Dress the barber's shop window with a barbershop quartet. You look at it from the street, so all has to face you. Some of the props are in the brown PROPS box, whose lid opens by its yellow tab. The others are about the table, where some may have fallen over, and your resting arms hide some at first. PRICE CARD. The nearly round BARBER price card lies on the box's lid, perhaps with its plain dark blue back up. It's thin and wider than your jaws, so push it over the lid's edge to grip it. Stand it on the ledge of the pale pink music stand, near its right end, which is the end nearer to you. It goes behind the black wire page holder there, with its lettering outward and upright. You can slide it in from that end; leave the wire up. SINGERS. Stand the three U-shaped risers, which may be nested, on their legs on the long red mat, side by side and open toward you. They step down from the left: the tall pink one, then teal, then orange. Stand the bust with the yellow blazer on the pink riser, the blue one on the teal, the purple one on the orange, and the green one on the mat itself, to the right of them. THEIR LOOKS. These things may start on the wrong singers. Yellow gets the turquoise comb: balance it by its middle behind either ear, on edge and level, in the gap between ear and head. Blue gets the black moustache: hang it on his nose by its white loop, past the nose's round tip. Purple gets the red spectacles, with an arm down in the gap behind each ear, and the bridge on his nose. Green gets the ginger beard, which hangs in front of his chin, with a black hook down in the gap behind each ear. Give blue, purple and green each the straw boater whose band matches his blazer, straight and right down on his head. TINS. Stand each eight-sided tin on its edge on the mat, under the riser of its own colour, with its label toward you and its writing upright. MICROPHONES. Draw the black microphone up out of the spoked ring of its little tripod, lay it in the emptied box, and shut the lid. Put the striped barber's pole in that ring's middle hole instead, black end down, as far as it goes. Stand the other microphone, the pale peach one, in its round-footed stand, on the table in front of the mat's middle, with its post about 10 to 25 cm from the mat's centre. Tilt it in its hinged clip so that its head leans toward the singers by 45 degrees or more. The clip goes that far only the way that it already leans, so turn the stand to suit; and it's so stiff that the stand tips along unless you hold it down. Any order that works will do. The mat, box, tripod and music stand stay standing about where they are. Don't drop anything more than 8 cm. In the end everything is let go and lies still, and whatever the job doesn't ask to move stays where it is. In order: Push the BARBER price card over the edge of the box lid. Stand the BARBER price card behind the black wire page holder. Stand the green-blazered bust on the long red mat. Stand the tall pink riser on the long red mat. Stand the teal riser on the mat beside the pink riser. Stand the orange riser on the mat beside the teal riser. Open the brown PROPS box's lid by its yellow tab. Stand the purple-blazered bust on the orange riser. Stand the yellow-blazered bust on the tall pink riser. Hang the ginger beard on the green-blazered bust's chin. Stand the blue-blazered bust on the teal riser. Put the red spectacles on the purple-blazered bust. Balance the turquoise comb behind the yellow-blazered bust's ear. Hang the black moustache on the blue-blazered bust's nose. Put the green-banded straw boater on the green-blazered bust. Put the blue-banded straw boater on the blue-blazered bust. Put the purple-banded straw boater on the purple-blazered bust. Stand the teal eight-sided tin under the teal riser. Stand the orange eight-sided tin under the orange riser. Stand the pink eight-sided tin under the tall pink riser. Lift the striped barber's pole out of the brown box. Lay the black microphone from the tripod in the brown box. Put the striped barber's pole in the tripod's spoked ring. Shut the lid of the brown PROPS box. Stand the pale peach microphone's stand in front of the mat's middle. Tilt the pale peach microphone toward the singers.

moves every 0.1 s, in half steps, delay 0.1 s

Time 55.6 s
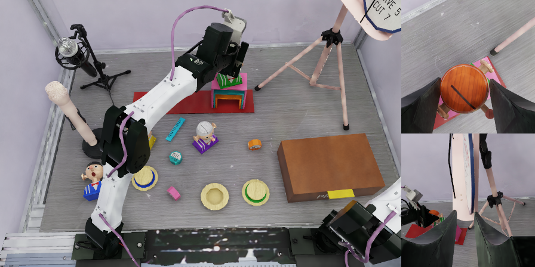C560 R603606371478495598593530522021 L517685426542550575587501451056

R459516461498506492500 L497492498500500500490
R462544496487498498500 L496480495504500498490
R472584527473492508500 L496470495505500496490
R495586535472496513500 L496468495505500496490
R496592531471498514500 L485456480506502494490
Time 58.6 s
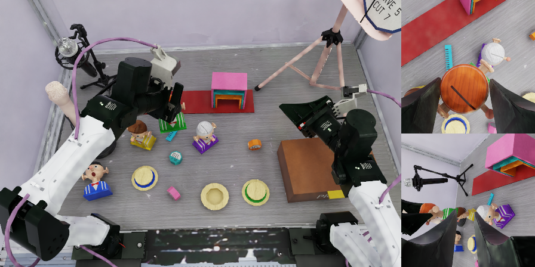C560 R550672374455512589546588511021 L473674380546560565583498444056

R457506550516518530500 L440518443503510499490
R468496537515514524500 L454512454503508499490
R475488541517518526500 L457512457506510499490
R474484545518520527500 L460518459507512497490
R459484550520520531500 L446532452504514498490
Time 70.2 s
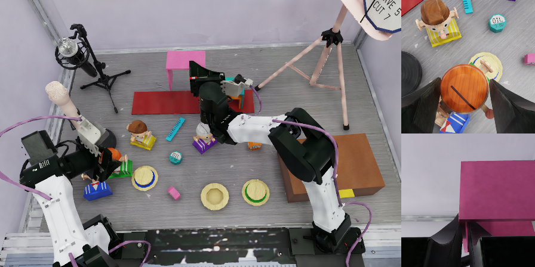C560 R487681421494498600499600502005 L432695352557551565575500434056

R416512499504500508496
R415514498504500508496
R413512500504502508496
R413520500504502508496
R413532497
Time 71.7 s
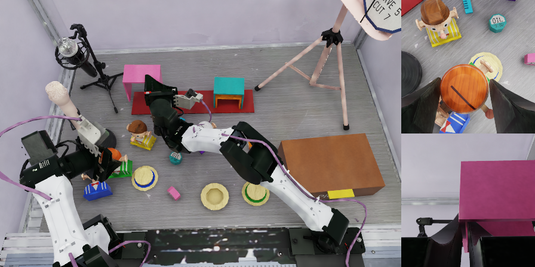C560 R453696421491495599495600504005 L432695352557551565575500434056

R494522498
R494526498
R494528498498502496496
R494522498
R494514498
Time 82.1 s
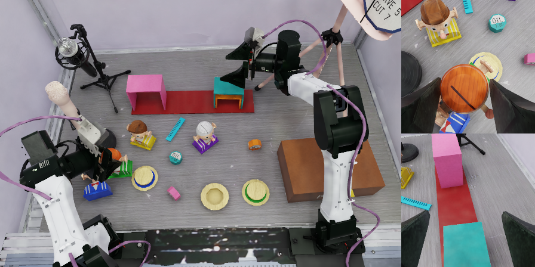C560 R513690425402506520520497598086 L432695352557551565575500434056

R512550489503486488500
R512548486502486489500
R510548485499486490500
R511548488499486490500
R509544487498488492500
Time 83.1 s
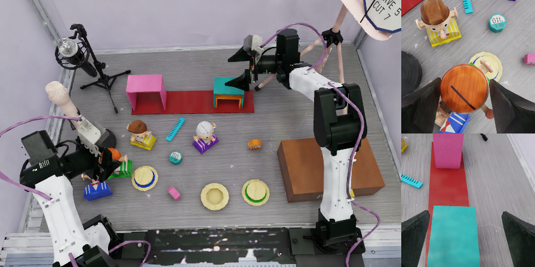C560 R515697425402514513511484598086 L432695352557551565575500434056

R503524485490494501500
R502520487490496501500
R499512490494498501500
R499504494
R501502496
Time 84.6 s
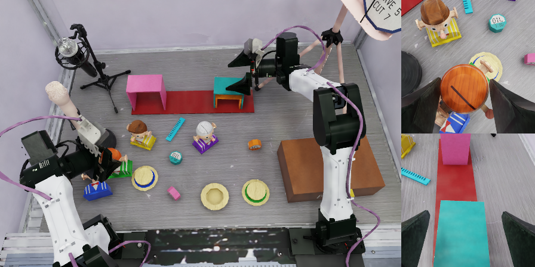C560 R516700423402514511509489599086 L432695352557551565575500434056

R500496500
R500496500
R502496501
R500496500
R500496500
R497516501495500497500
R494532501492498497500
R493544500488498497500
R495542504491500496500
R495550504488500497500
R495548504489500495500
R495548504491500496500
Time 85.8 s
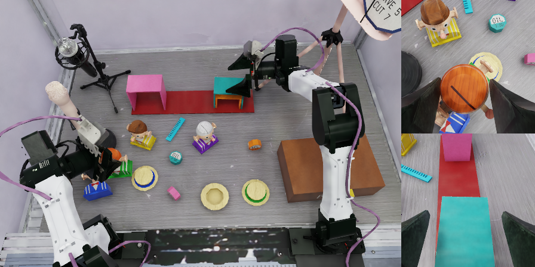C560 R516703423402515510509492599086 L432695352557551565575500434056

R497544505491500496500
R497542505492500497500
R497542505492500497500
R497542505492500497500
R497542505492500497500
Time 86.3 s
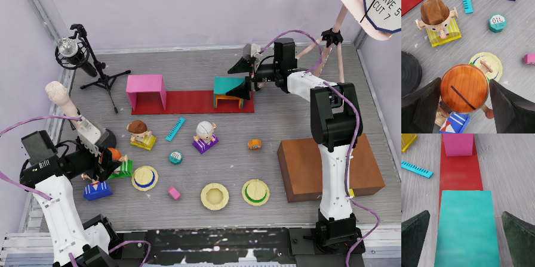C560 R516707423402516509509495600086 L432695352557551565575500434056

R497536505492500497500
R497530505495500497500
R497524505
R497522505
R497522505
R496522507
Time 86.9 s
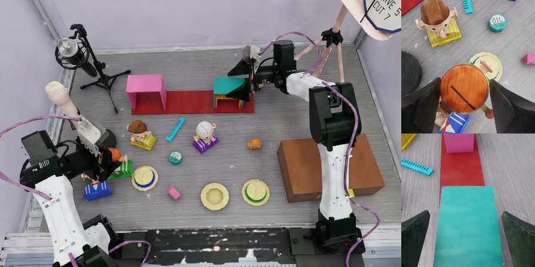C560 R516710423402517509509497600086 L432695352557551565575500434056

R496520507
R497512505
R496504502
R496496502
R496494502
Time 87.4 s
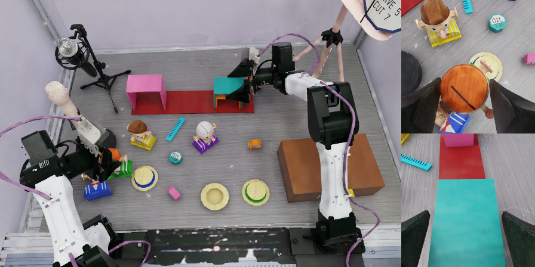C560 R516713423402518509509499600086 L432695352557551565575500434056

R499494502
hold
hold
hold
R500498500500500500460
R500498500500500500460
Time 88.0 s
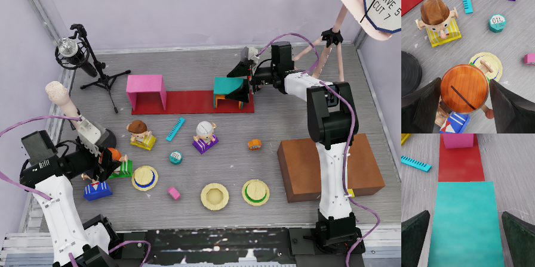C560 R515712423402518509509498600081 L432695352557551565575500434056

R500498500500500500460
R500498500499500502460
R500498500499500502460
R500498500499500502460
hold
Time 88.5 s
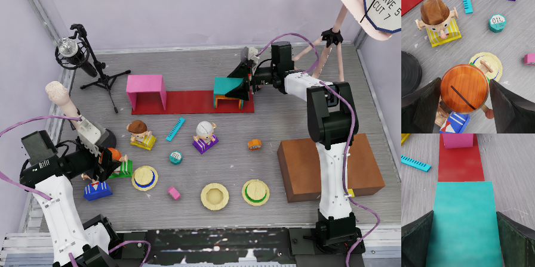C560 R515712423402518509509498600070 L432695352557551565575500434056

hold
R499460502503500502490
R501420503506500502490
R501406503507500500490
R500394500507500500490
R501392496509500501490
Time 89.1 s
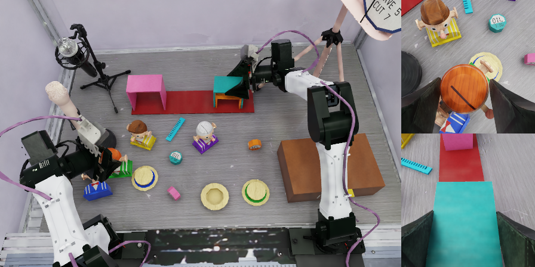C560 R515710424402518509509500600070 L432695352557551565575500434056

R502398494509500501490
R501406491507500500490
R501410491
R487394487498502499490
R475376481495506497490
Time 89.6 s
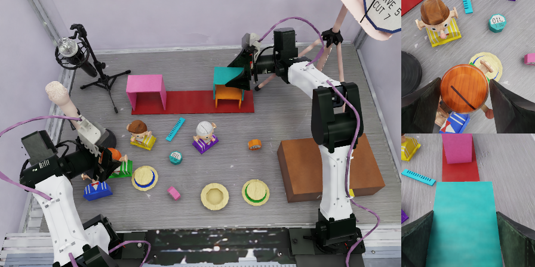C560 R515699424402518509509500600070 L432695352557551565575500434056

R447360474496504499490
R425354464499500502490
R412390477507492504490
R409434492513488506490
R416472506516488508490
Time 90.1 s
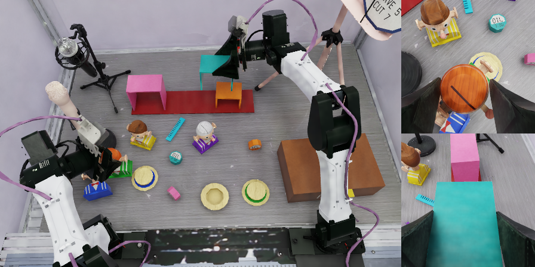C560 R501677421402517506506498600070 L432695352557551565575500434056

R427526516511492505490
R431564521508494503490
R436570520508498503490
R437560515511500505490
R436546513514500504490
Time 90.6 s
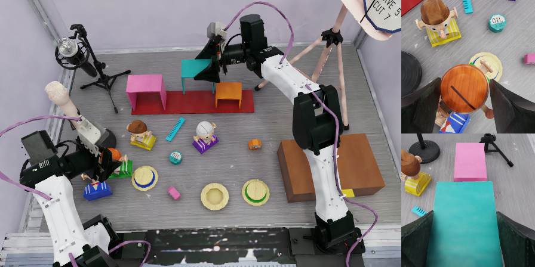C560 R487689422401516500500497600070 L432695352557551565575500434056

R440544508511502505490
R444550508508504503490
R450550510506504502490
R459542511506506502490
R466532511506506502490
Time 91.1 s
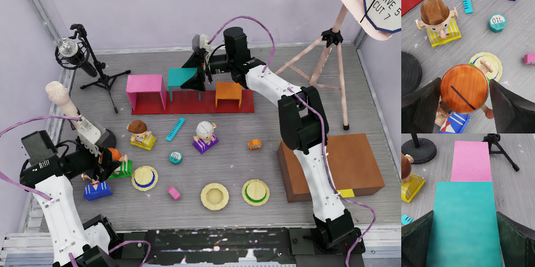C560 R477698421401515500499495600070 L432695352557551565575500434056

R475516512508506503490
R482510512508506503490
R489508512506504502490
R493512510506504502490
R496516509503502502490
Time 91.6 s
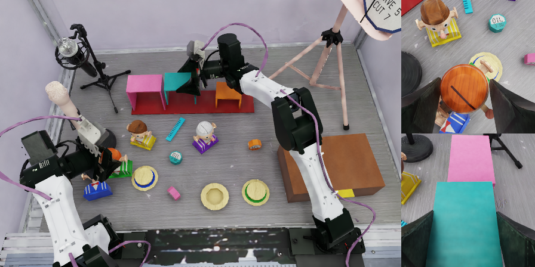C560 R474702422401515501500495600070 L432695352557551565575500434056

R494518508502502501490
R496520507
R496514507
R496506507
R496498507506502502490
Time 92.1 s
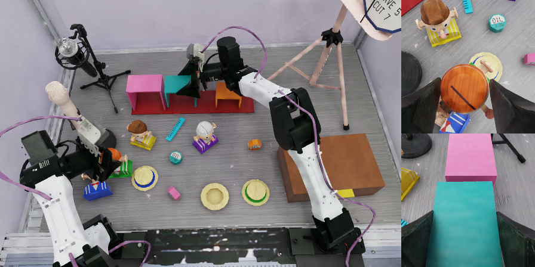C560 R474706422401516501501497600070 L432695352557551565575500434056

R496494507506502502490
R496496507506502502490
R496494507506502502490
R497496505506502502490
R497496505
hold
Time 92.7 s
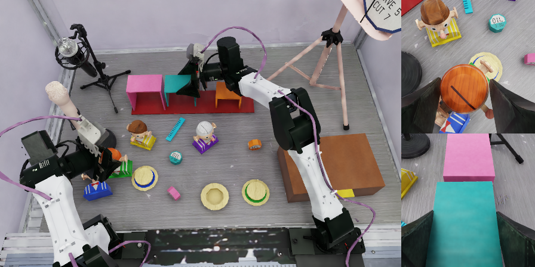C560 R474705423401516502502495600070 L432695352557551565575500434056

hold
hold
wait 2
R502514501498500499490
R503522502497500498490
R504526505495500497490
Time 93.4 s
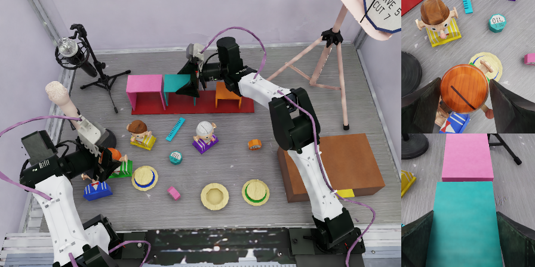C560 R474706423401516503502495600070 L432695352557551565575500434056

R505526503494500498490
R505520503494500498490
R505512503
R505508503497500498490
R505510503
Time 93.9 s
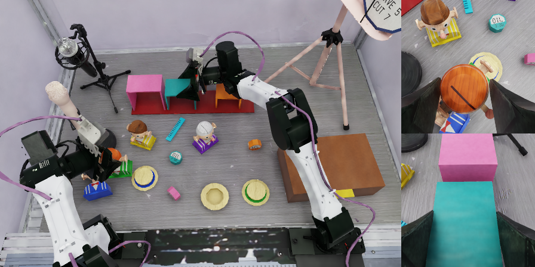C560 R474711423402517502502498600070 L432695352557551565575500434056

R505510503495500497490
R506508502
R506504502
R506504502
R506502502
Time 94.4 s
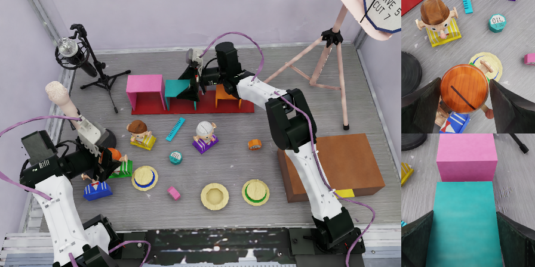C560 R474712423402517502502498600070 L432695352557551565575500434056

R506502502
R507502500
R507504500
R506502499
R504502501
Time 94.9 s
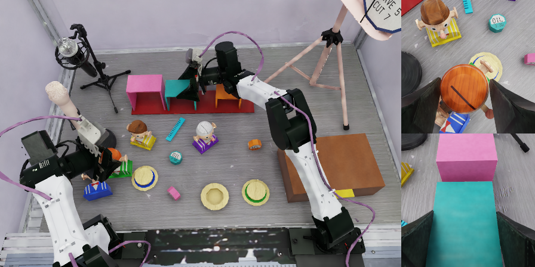C560 R474712423402518502502499600070 L432695352557551565575500434056

R504502498
hold
R502502497
R501502498
R501502498
hold
hold
hold
hold
R499502497
R499502497
R499502497
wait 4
R501502498499500502518
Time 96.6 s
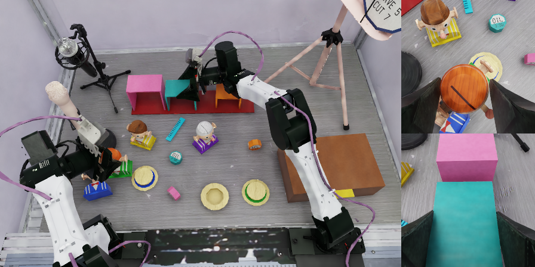C560 R474712423402518502501499600070 L432695352557551565575500434056

R501502498499500502518
R501502498499500502517
hold
hold
hold
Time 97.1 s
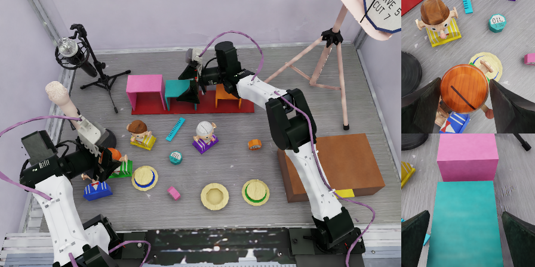C560 R474712423402519501501500600086 L432695352557551565575500434056

hold
hold
R499496502
R499466504509500504500
R499438504514500504500
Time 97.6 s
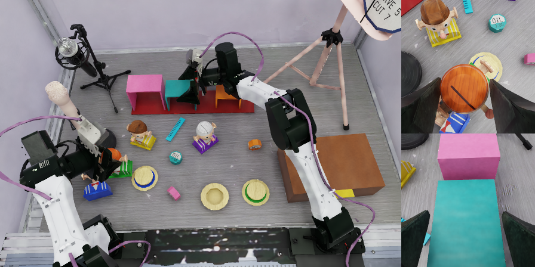C560 R474713422402518501501500600086 L432695352557551565575500434056

R523414506516502501500
R545392508521504497500
R572400507521506490500
R591418508520506485500
R598454505513506480500
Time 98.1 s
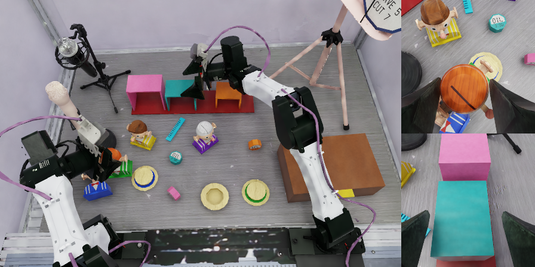C560 R481703425402520505504493600086 L432695352557551565575500434056

R598492498505506474500
R596516490500506471500
R595520484498504470500
R567504482501504477500
R564490487504504479500
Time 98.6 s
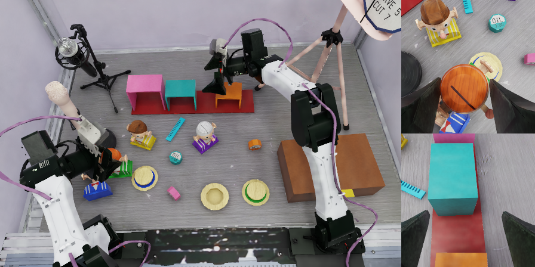C560 R499706426406532509507493600086 L432695352557551565575500434056

R557486487506504480500
R557484490506504480500
R551486488505502482500
R547486491504502483500
R541484493503502485500
